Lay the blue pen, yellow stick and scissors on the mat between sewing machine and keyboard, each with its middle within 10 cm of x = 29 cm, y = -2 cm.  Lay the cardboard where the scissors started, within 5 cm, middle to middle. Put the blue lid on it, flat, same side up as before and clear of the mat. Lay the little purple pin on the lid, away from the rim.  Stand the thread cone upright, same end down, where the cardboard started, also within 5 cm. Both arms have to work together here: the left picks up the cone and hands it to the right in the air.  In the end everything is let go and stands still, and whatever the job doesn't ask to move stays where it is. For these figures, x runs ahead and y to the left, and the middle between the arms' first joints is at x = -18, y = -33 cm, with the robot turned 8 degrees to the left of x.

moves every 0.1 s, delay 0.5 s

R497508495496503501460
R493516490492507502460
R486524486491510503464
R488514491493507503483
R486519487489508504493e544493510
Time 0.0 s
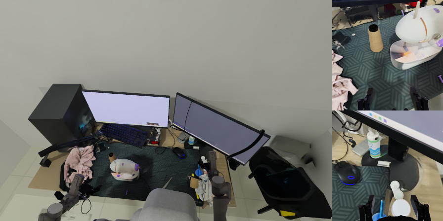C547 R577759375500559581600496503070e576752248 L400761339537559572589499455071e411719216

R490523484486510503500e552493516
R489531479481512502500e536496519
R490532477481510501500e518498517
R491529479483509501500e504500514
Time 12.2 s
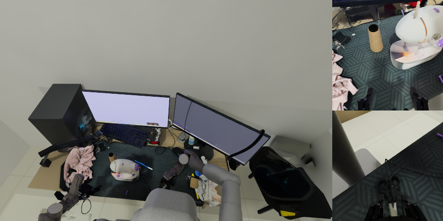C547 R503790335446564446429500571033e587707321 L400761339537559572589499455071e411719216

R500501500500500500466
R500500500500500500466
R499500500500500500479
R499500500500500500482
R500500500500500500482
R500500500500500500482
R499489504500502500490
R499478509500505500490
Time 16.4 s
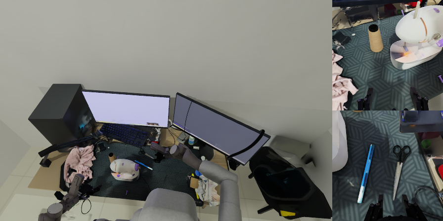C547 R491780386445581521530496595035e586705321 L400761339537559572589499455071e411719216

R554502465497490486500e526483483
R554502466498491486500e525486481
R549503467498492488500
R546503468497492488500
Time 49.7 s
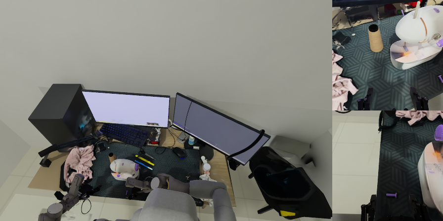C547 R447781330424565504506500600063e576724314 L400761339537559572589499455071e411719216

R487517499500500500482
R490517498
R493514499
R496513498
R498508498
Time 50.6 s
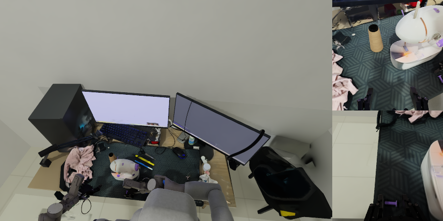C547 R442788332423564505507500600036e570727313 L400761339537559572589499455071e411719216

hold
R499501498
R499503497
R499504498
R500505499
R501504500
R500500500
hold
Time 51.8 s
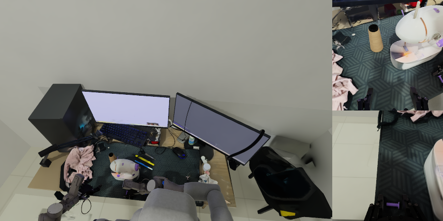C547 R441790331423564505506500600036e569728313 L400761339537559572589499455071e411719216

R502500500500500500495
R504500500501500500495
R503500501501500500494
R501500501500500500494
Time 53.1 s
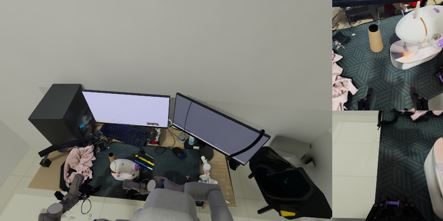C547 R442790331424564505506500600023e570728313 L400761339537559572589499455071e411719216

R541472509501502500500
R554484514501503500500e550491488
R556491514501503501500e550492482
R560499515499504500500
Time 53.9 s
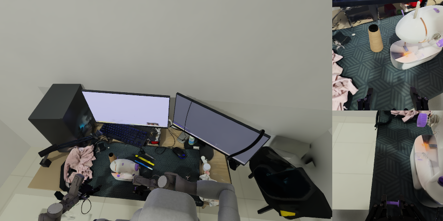C547 R460779334423564506508500600023e588722311 L400761339537559572589499455071e411719216

R545504511501503500500e524493476
R535509508e517499479
R529514505
R518517503
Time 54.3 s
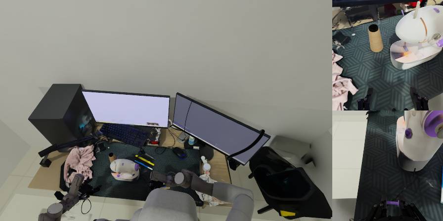C547 R483779340423564508511501599023e606717304 L400761339537559572589499455071e411719216

R510518502
R503511498
R501504498
hold
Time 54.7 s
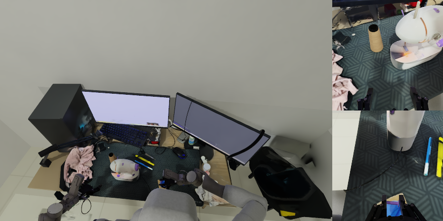C547 R500781344423563511513499599023e615713296 L400761339537559572589499455071e411719216

hold
hold
R500500499500500500514 L501500510500502500500
R500498499500501500513 L502500519501504500500
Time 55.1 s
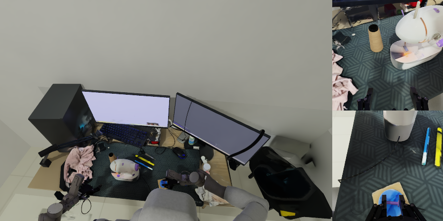C547 R504786346424564511514500599023e616714295 L400761339537559572589499455071e410719216

R500488497500502500509 L504499534502508499500
R500478496500502501500 L504500544502510499500
R501469486502510506500 L505499552502512500500
R503465478504518509500 L506499555502513499500
R503472468502516509500 L505499551502512499500
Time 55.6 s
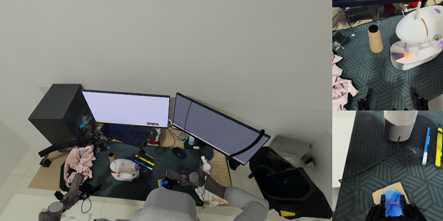C547 R504786345424564511514500599031e616713294 L400761341538559571588499453071e408719219

R502476471501513508500 L503499546501510500500
R502483480501510506500 L502500537501508500500
R501488485500507504500 L502499531501506500500
R501496492500503502500 L501500521500504499500
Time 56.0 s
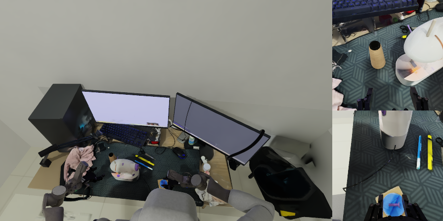C547 R504777342422559522526498597036e620711289 L402762359549557566581499441071e395721235

R500499496 L501499515501503500500
L500500508e495492509
L500499503e496493504
hold
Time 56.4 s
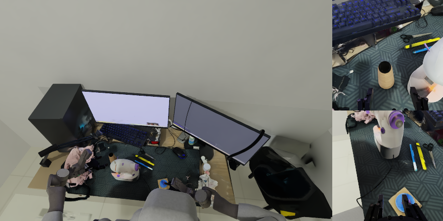C547 R505768333422551537543499591036e626709277 L403762376558555560572500430071e385719255

L499502499
L499502499
L499502499
hold
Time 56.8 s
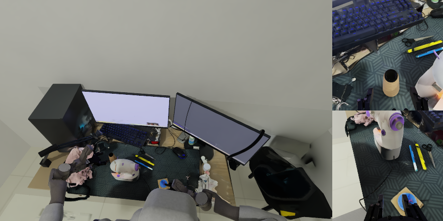C547 R505767332422549538544500590036e627709275 L404761381561554558569500428071e383717262

hold
hold
hold
R500500500500500500534 L505508503
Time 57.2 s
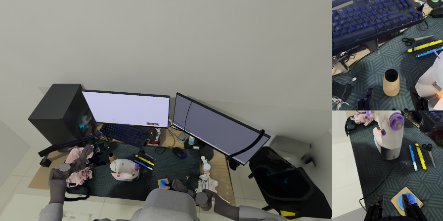C547 R505767332422549538544500590036e627709275 L404761381561554558569500428071e383717262

R500500500500500500534 L509516507
R500500500500500500522 L513518510
R500500500500500500505 L514517512
L515513514
L516510515
L514506513
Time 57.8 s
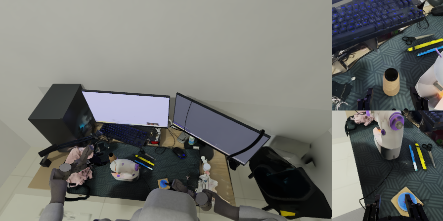C547 R505767332422549538544500590056e627709275 L404764382560555558569501428071e383717263

L511505510
L506502506
L503500503
L500499502
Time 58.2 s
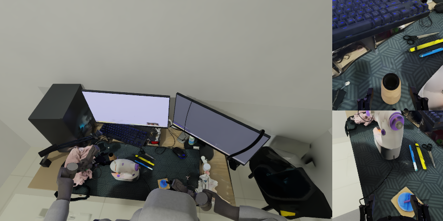C547 R505767332422549538544500590069e627709275 L410771386560555558569500428071e385720267

hold
hold
hold
hold
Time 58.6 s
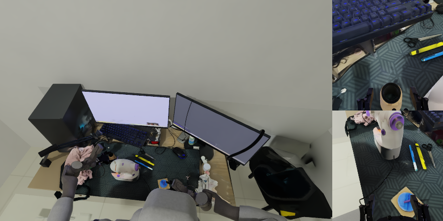C547 R505767332422549538544500590069e627709275 L413773389560555558569500428071e386722270

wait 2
L501500500500500500460
L500500500499500500460
L500500500500500500471
L500499500500500500489
L500500500500500500488
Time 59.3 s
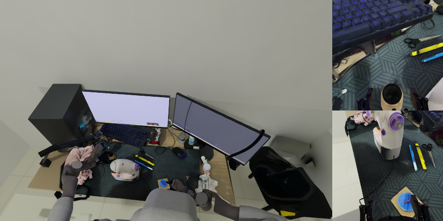C547 R505767332422549538544500590069e627709275 L413772389560554558569500428071e386723270

L500500500500500500488
L495490497
L489481494
L486478484
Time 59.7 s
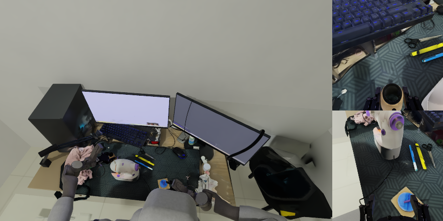C547 R505767332422549538544500590069e627709275 L413772390560555558569500428041e386722270

L486480474
L487485458
L487487447
L490490440499507500490
L493490438499513500490
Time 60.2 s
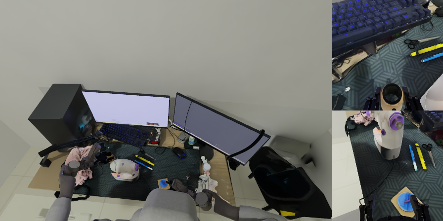C547 R505767332422549538544500590069e627709275 L410768388560554558569500428041e385720267

L497490440500515500490
L502490441500516500490e498476474
L518492448500516501490e497472477
L533496452498517502490
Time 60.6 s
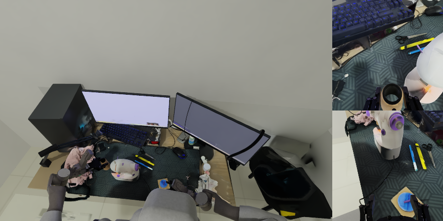C547 R505767332422549538544500590069e627709275 L406761370562554557567500426041e384716253

L548496463499516500490
L555498474500513500490
L560498480500513500490e493477499
L561498482500513499490e487472507
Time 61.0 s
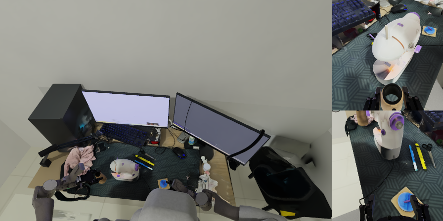C547 R505767332422549538544500590069e627709275 L407756346574554542549501413041e385711241

L561502485498512500490
L563501490499510500490
L563500497500508500490
L563499503500506499490e485488540
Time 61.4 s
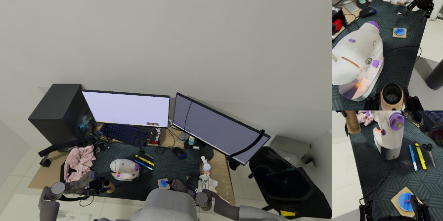C547 R505767332422549538544500590069e627709275 L427754333580554525530501405041e386706236

L562500507500505500490e483482554
L561502508499505501490
L557501507499504500490
L550503506500504501490
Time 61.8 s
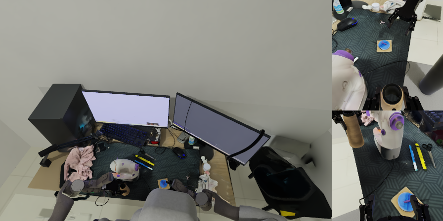C547 R505767332422549538544500590069e627709275 L451755330582555514517500401041e381698243

L540504503500505501490
L532504501499505502490
L521505502499502502490
L515502502
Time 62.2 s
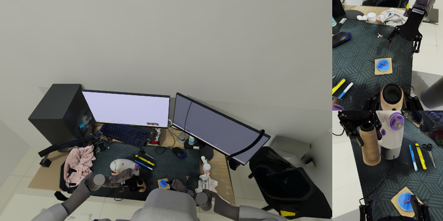C547 R505767332422549538544500590069e627709275 L476754335584554511513500401041e375690265

L507502501
L502501500
hold
hold
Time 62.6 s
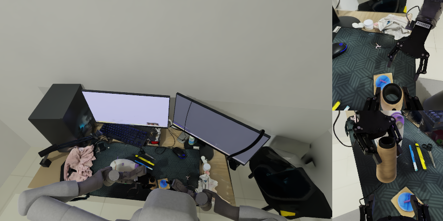C547 R505767332422549538544500590069e627709275 L492755338584554508509500400041e379675292

hold
R491500504498500497500
R482501507496500493500
R474495511498500494500
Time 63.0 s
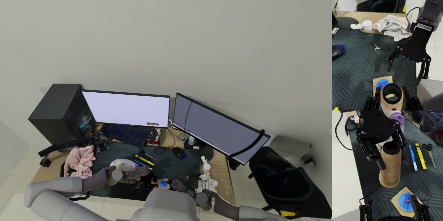C547 R505767332422549538544500590069e627709276 L494755338583555507509500400041e381674297

R473493511499500496500
R475495512
R477496513
R483498511
R486498509
R493498506
